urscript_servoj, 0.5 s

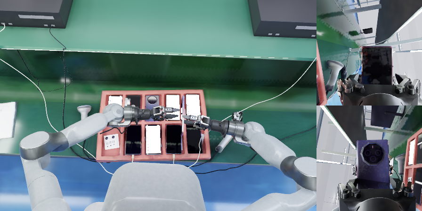R joints 15 29 -89 74 125 -34 -69, 487 -145 261, 17 99 2, 17 -1 -99, 77. L joints -2 -58 62 -71 -130 32 36, 513 -120 265, 8 -100 2, -16 0 99, 88. Camera -6 -39 1314, 47 0 -88, 4 -100 1
servoj([0.2591, 0.4992, -1.5522, 1.2925, 2.1883, -0.5977, -1.2008]) # right
rq_move(34) # right
servoj([-0.0312, -1.0146, 1.0884, -1.2401, -2.2725, 0.5668, 0.6292]) # left
rq_move(3) # left

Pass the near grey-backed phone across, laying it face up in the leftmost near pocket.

servoj([0.2972, 0.5109, -1.6141, 1.2910, 2.2079, -0.5818, -1.2167]) # right
rq_move(150) # right
servoj([-0.0815, -1.0636, 1.1730, -1.2203, -2.3328, 0.5324, 0.6357]) # left
rq_move(12) # left
